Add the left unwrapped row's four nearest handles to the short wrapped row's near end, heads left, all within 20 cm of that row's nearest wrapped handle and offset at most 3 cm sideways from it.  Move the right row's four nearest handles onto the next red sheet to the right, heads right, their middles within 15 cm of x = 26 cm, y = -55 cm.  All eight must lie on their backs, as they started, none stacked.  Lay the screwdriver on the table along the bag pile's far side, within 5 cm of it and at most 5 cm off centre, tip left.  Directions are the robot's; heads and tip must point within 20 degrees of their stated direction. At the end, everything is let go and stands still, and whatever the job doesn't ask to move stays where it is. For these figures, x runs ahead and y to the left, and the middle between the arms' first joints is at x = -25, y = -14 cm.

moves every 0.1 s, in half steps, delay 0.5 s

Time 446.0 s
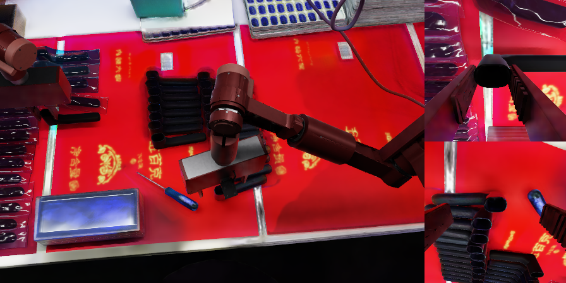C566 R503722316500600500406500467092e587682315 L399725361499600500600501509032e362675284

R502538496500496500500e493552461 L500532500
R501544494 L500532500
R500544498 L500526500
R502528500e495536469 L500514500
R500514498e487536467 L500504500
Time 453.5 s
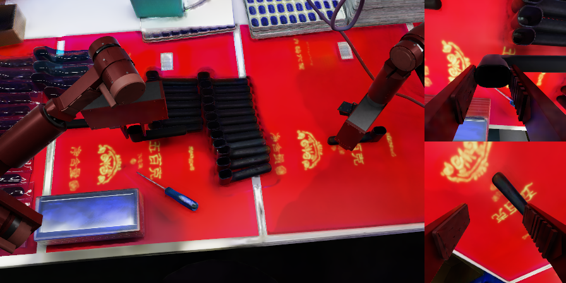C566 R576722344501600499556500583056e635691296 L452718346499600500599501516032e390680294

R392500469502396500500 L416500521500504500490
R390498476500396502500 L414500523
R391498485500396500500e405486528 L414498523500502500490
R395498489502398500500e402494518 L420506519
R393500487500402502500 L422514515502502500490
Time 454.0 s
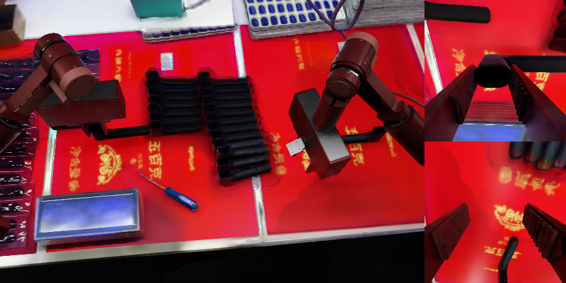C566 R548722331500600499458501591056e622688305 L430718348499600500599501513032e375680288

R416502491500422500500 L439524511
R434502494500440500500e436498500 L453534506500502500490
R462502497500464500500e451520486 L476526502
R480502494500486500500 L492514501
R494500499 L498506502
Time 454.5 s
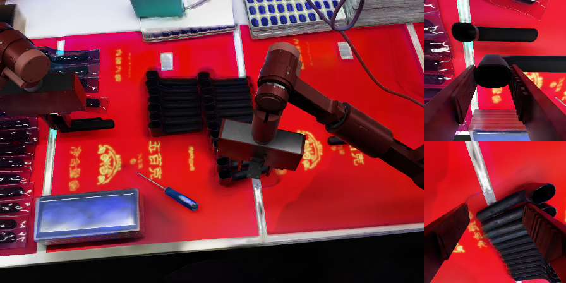C566 R519722326500600499401500513056e601683314 L408719354499600500600501509032e364678284

Re493508493
Re495508494
hold
hold
hold
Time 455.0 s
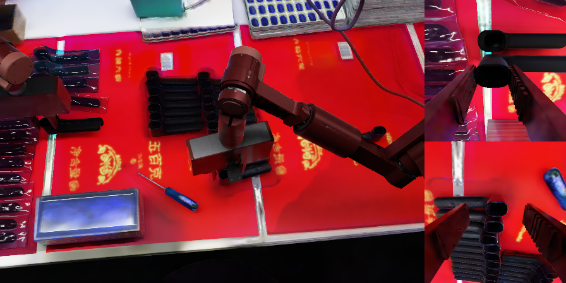C566 R507722324500600499403499474056e589682314 L400724355500600500600500508032e359678280

R498504500 L500504500
R498508500 L500508498
R498524502500498500500e486534475 L500522498
R496538502500496500500e485544465 L498534500
R496544498 L498532498
R498542500 L500526498
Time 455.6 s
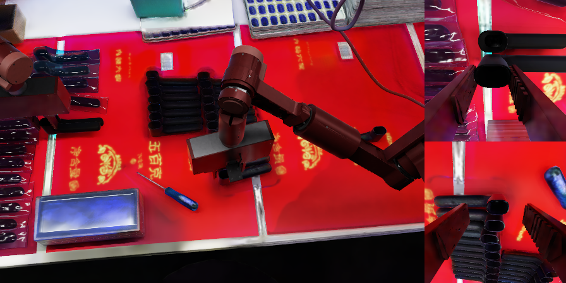C566 R507722325500600499404499474056e588684313 L400725355500600500600500508032e359679280

R500528498e492528475 L500514500
R500516498e488526475 L500506500
R500506500500500500464 L500500500500500502525
R500502500500500500464 L500500500500498502525
R500500500500500500485 L502500500500500500510
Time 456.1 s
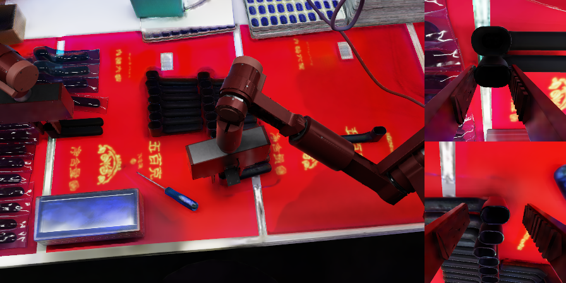C566 R506730325499600499404499472056e587690308 L400731355500600500600500508032e359681278

R500500500500500500489
R500500500500500500489
R500500500500500500489
hold
L500498500
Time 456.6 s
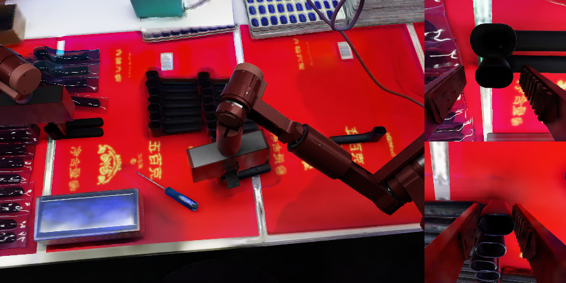C566 R506733325500600499404500472032e586694305 L400732355499600500600501508056e360681278

R500496500 L500484500
R500494500e489510489 L500470500
R500474498e483504492 L502454502
R501456494 L506446503
R512444495500510500490 L518462502
R522438496500520500490 L530478501
R546460502500544500490 L546490500
R568478506500568500490 L558498499
R592494508500588500490 L566500498500498500500
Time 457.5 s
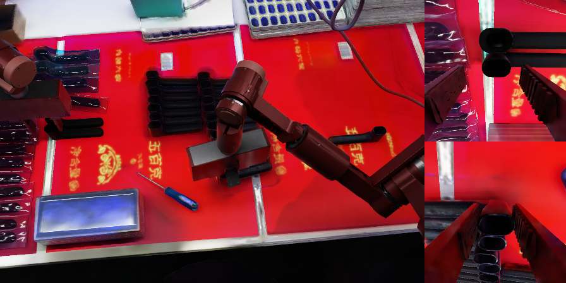C566 R506730325500600500404500472032e585694304 L399726355499600500600502508056e360679280

R604498509500600500490 L569500496
R609502511498604500490e569528472 L571498496
R611502514500604500490e574520476 L569500496
R613502522500604498490 L569500496
R608502525500604500490 L569500496
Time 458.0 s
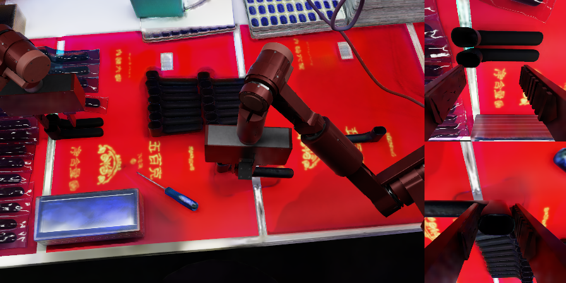C566 R517718325500600500401500514032e588695303 L411721354499600500600501509056e365678284

R610500532500604500490 L570498498
R609500536500606500490e578496485 L570500498
R607500539500606500490 L570500500500498500500
R609502539500604500490 L570500504
R605502539500602500490 L566498506
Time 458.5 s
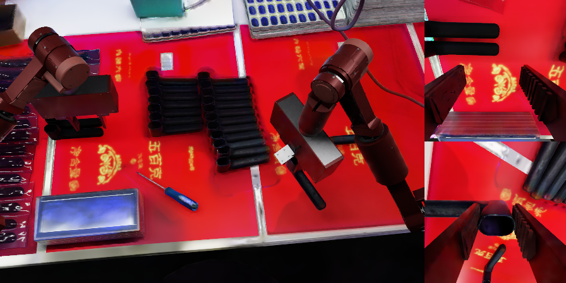C566 R546718329500600500458500591032e604702296 L429721353499600500600501509056e376679289

R609500539500604500490e554492485 L568498506
R602508533500600500490e554492483 L564500505
R594516528500592500490 L558502505
R573528520498568500490 L546502504
R551534512498548500490 L532502503
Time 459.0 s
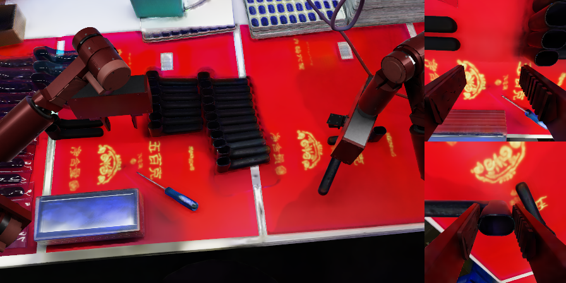C566 R574718340500600500555500584032e621702291 L447722353499600499599501511056e388679294

R528526504500526500490e530498482 L516502501
R512514501500508500490e533492491 L506500501
R506506501
hold
hold
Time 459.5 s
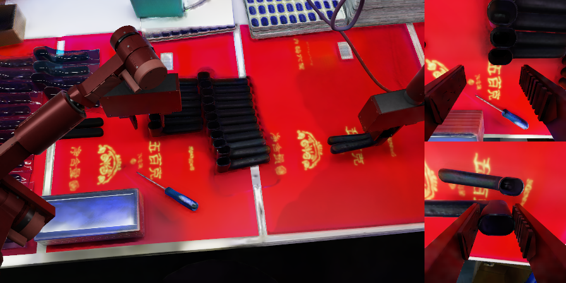C566 R598722347500600500598500518032e630702285 L462722354499600500599501510056e399677298

hold
R500504500 L502504502
R498508500 L502508504
R500520500 L503522508500498500500
R500532500500502498490e521500486 L503536512
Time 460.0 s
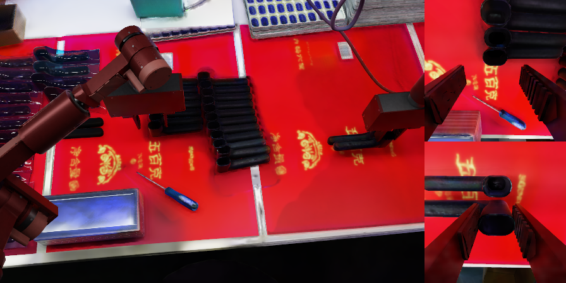C566 R601725348500600499600500510032e634702283 L463722355499600500599501510056e400677298

R500532498e525496486 L503542506
R502526498 L502542502
R502514498 L500528500
R500504500 L498514500
R500500500500500500525 L498506500500500498464
R500500500500500500525e512494499 L500502500500500498464
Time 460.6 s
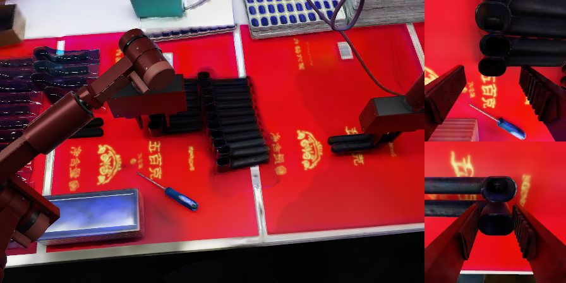C566 R600730348501600500600499509032e636703281 L464727357499600500599501512056e401677297

R500500500500500500510e512494499 L500500500500500500485
L500500500500500500489
L500500500500500500489
L500500500500500500489
hold
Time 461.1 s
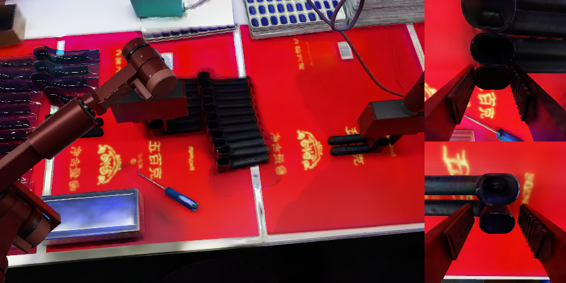C566 R601733347501600499600499509051e638703280 L464733357500600500599500512034e401680296

hold
R500484500 L500498500
R500468500 L500496498
R496456500502496500500e518474524 L500474498
R490448499500490500500e520468530 L500454496
R470460497500468500500 L492440495
R448478494500448500500 L485438493
R423492487500426500500 L462458493
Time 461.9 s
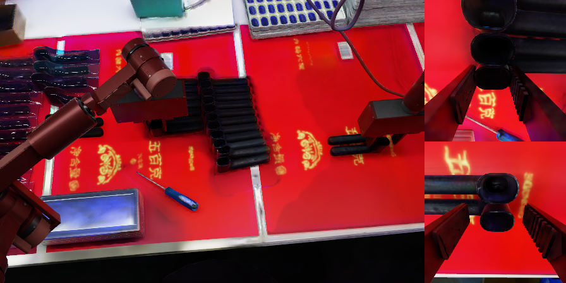C566 R601731347501600499600499509056e639701281 L464733357500600500599500512032e401679296

R401498483500406500500e488474541 L444476493
R395500481500400500500e484470545 L431492490
R393498479500396500500 L423498487500502500490
R391498479500396500500 L419502487
R389500478500394500500 L417500487
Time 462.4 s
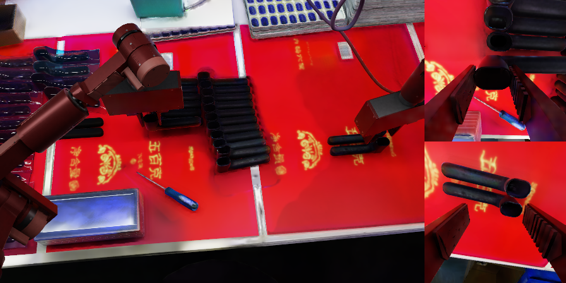C566 R593722346501600500592499539056e639695288 L461720356500600500599500511032e399676298

R389500478500394500500 L419500489
R389498480500394500500 L419500489
R389498482500394500500 L419502489500502500490
R391500485500396500500e417484535 L421502489
R387500486500396500500e405490530 L419500489
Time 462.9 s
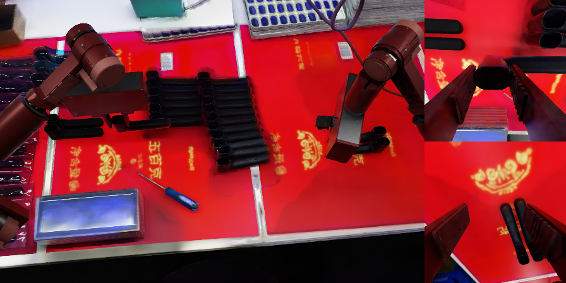C566 R564722341501600500519500598056e631690300 L442718353500600500599500511032e384678293

R387500486498396500500 L418500491
R391500489500398500500 L422508493
R392500491500402500500e406482516 L424516493
R414502493500420500500e416498501 L440526493
R434504494500440500500 L456534494
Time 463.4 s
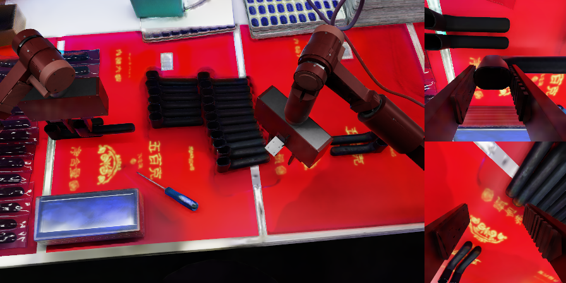C566 R535722336500600500426500567056e613684311 L421718350500600500600500509032e369680286

R460502495500464500500 L476526496
R482500498500486500500e471518485 L490516499e501512490
R494500499e479522484 L498506500e504510496
hold
hold
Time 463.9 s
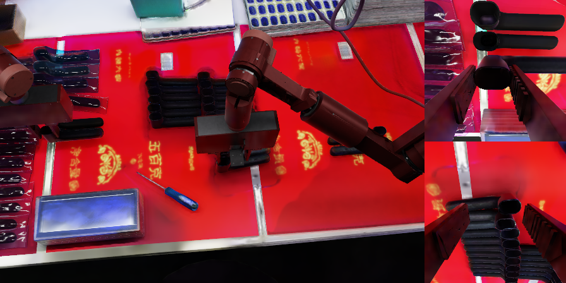C566 R509722333500600499401500486056e591680316 L403723348500600500600500509032e358680277

hold
R500504500 L500504500500502500490
R500508500500502500500 L500508502
R498524500500506500500e486536473 L500520502
R498536498500508500500e485548463 L500530502500502500490
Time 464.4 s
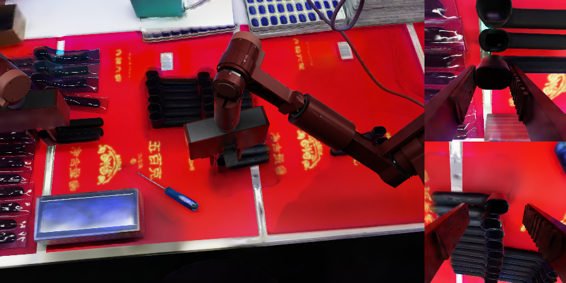C566 R505723333500600500403500474056e586682314 L400725348500600500600500510032e358682275

R499542494 L500530500
R500542498 L498524500
R500528500 L500514500
R500514498e488526477 L500504500
R500504500500500500464e488522479 L500500500502500500525
R500502500500502500464 L500500500502500500525
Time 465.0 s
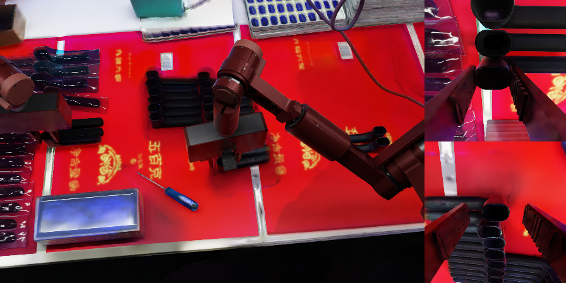C566 R505728333500600499402500478056e585687310 L401730348500600500600500508032e358683274

R500502500500500500485 L500500498500500500510
R500500500500500500489
R500500500500500500489
R500500500500500500489
hold
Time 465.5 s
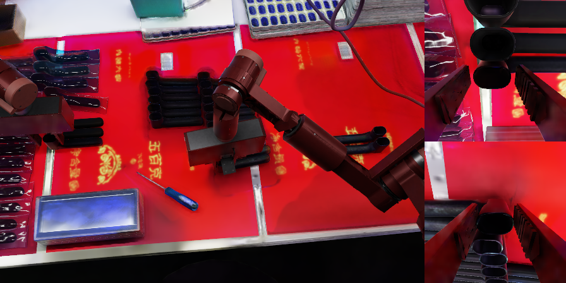C566 R505733333500600500402500478033e584692306 L401732348500600500600500508051e358684273

hold
R500498500 L500484500
R500494498e489510487 L500468500
R502474498e485506491 L504454502
R501456494 L506448503
R512444497500512500490 L520462502
R526440498500524500490 L536480503500502500500
R556458501502554500490 L554492507
R584476505502580500490 L566496506
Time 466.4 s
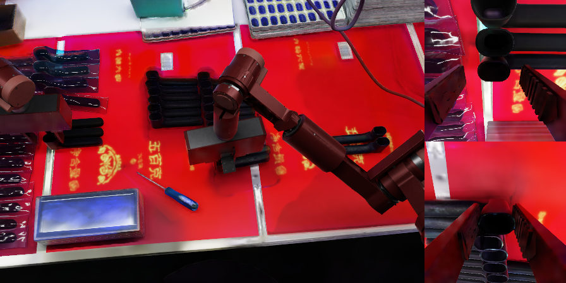C566 R505732333500600500402500479032e583693305 L400728348499600500600501508056e358683274

R604492509500596502490 L572498506500504500500
R618498510500608502490 L576500509
R620502510500610500490 L573500510
R618502510498612500490e567526472 L573500512500502500500
R620502508498612500490e590510484 L575498514
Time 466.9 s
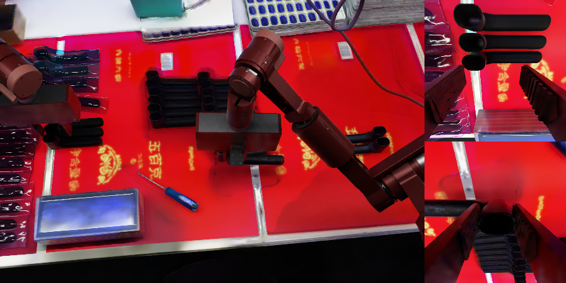C566 R513719332500600500400500509032e584693305 L409721349500600501600500507056e363681280

R622500510500610500490 L575498518500504500500
R623498513502610500490 L575498520
R624500511500610500490 L575498520
R622500508500612500490e593494472 L575498520500502500500
R620500510500610500490 L571500520500504500500
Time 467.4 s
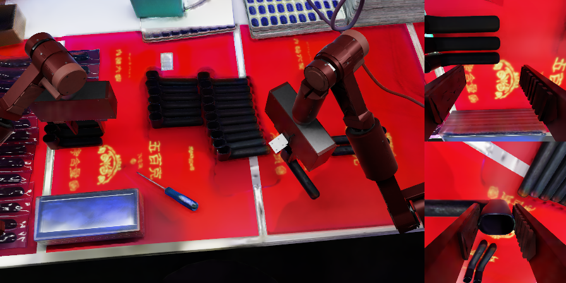C566 R544719335500600500459500591032e599702296 L429721351500600500600500505056e375681288

R620508510500608500490 L573500520
R614514510500604500490e558504457 L569500516
R590524506498584500490e556500459 L557500513500502500500
R572534504500564500490 L545502510
R540528501500534500490 L526502506
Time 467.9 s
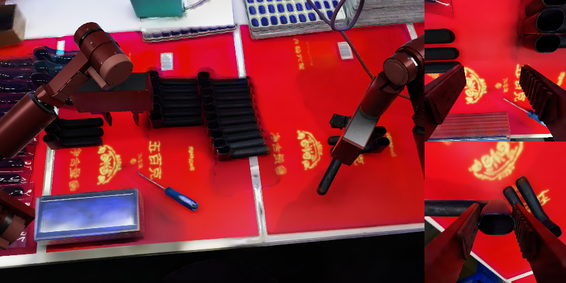C566 R576718338500600500561500580032e623702290 L448721356500600500600500503056e390678295

R516518499500512500490 L514500503
R504506500e520492496 L504500500
Re520490502
hold
hold
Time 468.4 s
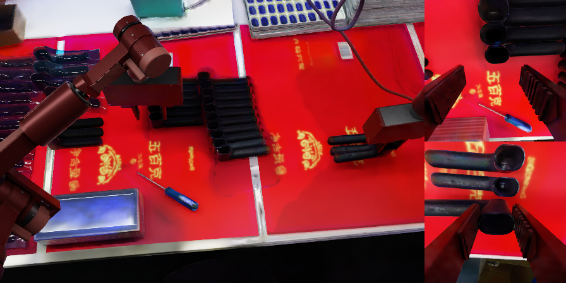C566 R600724340500600500599500513032e635704279 L463722360500600500600500501056e402674299

hold
R500504500 L500504504
R500508500 L501508506
R500520500 L501522510502496500500
R502532500498502500490e525494488 L501536514502492500500
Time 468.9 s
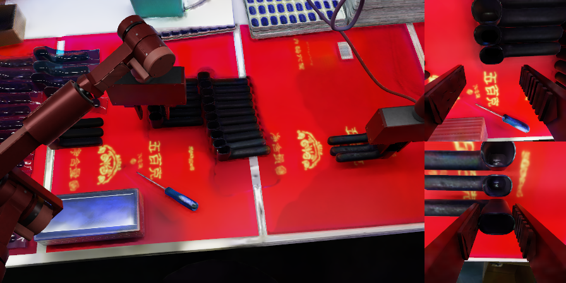C566 R601725340500600500600500510032e638703277 L464722360500600500600500501056e403674300

R502532498e529490490 L499542508
R502526498 L500542502
R500514500 L500528500
R500504500 L500516500
R500500500500500500525e514490503 L500506500500500500464
R500500500500500500525e514490503 L500502500500500500464
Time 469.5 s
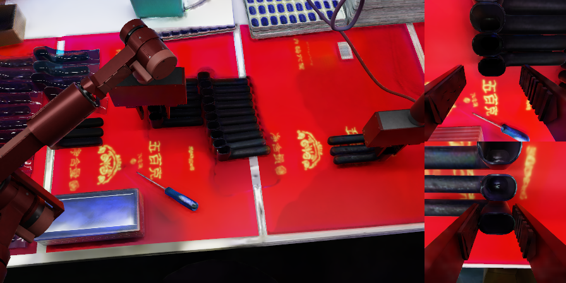C566 R601730340500600500600500509032e640703276 L464727363500600501600500504056e404675299

R502500500500500500510 L498500500500500500485
L500500500500500500489
L500500500500500500489
L500500500500500500489
R500500500
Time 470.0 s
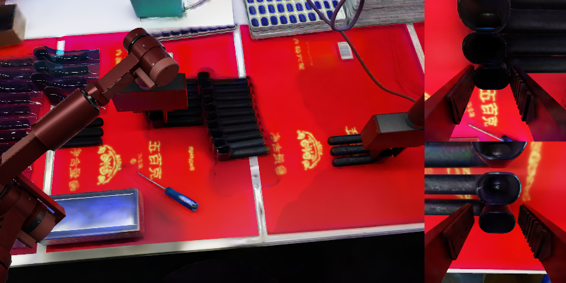C566 R601733340500600499600500509051e643702274 L464732363500600501600500505034e404677298

R500498500
R500484500 L500496500
R500468500e516478519 L500494500
R496454502500494500500e518470530 L500474498
R494448501500490498500 L500454496
R468462499500470500500 L493442493
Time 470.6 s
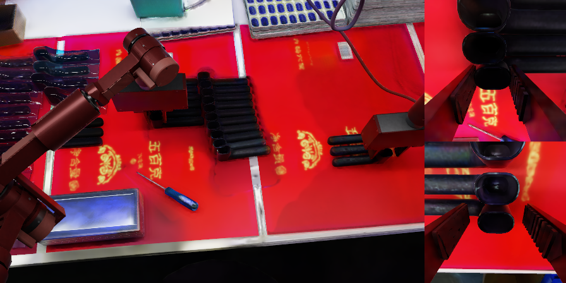C566 R601733340500600499600500509056e644702275 L464732363500600501600500505032e404677298

R446478497500448500500 L483438488
R420490493500424500500e496470544 L461456483
R402496494500406502500e491466553 L444476479
R396498493500398500500 L428494470
R392498495502396500500 L423500463
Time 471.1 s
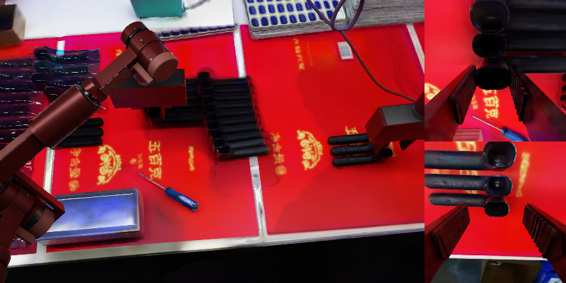C566 R600723340500600499599500516056e645697281 L464726362499600501600501505032e403676299

R388498496500394502500 L421502461498498500490
R390498499500394500500 L421502461
R387498502500396500500 L419502463
R387498506500394500500 L419502463500498500490
R387496508500394502500 L420500469
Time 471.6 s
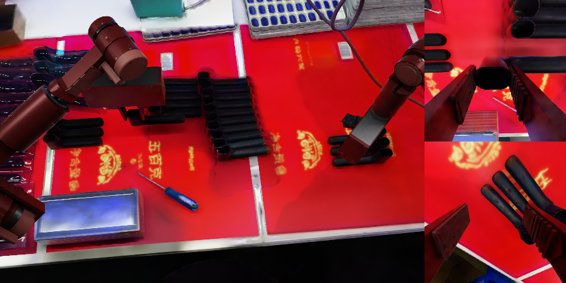C566 R577722338501600499556501583056e639691293 L451718356499600502600501505032e392676296

R389498509500398502500e409486536 L422500475
R387498508502396500500e399490529 L419502481500498500490
R385500506500396500500 L417502487
R389498507500398500500 L420508491
R393498505500400500500e401488512 L422516493500496500490
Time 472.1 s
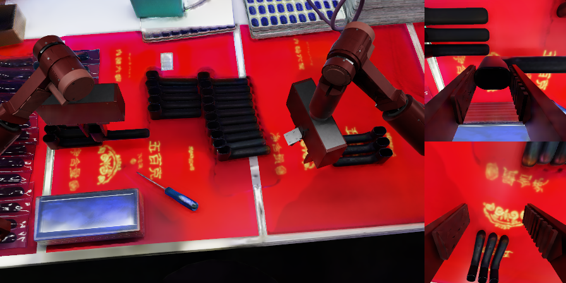C566 R547722339500600499458501591056e622684308 L430718347499600501600501506032e375682287

R413502503500420500500e412504496 L440526495
R432504498500440500500 L456534496
R458502498500466500500 L476526496
R482500500500486500500e471516485 L490516497
R494500499e483520487 L498506500
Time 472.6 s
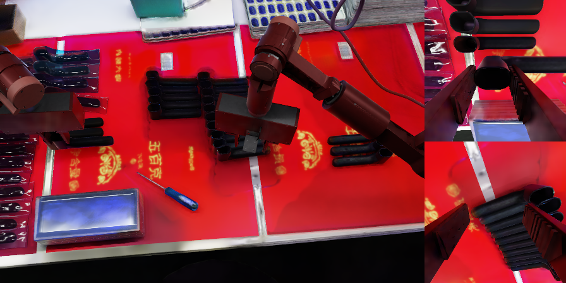C566 R518722341500600499401500513056e600678317 L409719343499600501600501507032e361683277

R496502498
hold
hold
hold
R502502498 L500504500
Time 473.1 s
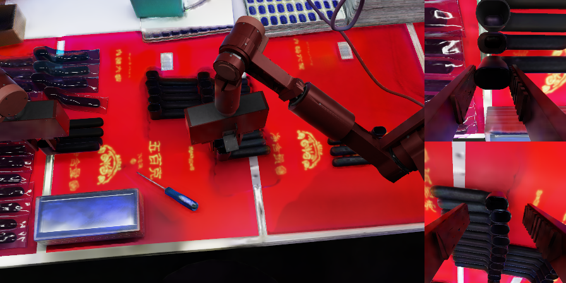C566 R505722341500600500403500474056e585679316 L401725342500600501600500508032e356684271

R502508498 L500508498
R502522496e494536475 L500520498
R504536494e493548467 L498532498
R502542496 L498530496
R500542498 L500526498
R500526498 L500514500
R502514500e492526477 L500506500
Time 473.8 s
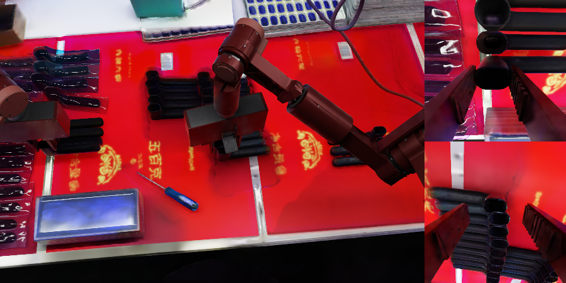C566 R505724341500600500404500474056e585681315 L401726341500600501600500508032e356685271

R500506500500500502464e490524479 L500500500498500500525
R498504496500500502464 L500500500498500500525
R500502500500500500485 L500500500500500500510
R500500500500500500489
R500500500500500500489
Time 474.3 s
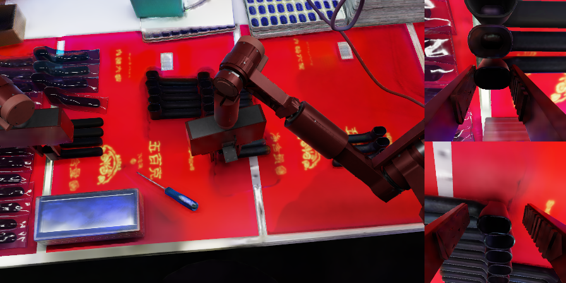C566 R506732340500600499404500474056e584688309 L401732341500600501600500508032e356687269

R500500500500500500489
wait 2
R500498500 L500484500
R502494500e487512487 L500468500
R502474498e483506490 L504450500
R499456494 L508438499500498500500
R512444495500512500490 L527450490500490500500
R527436492500524500490 L546464484500484500500
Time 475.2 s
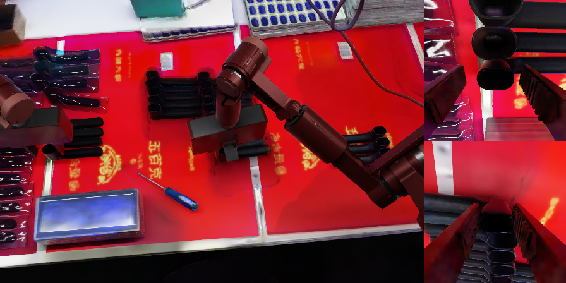C566 R506733340500600500403500474032e583690307 L401732341499600500600501508056e356686269

R559458491500554500490 L567484470500480500500
R585478489500580500490 L582494459500476500500
R608496485500598500490 L591500448500474500500
R618500482500608500490 L595500442500472500500
R624504479498610500490 L595502440500472500500e545518512
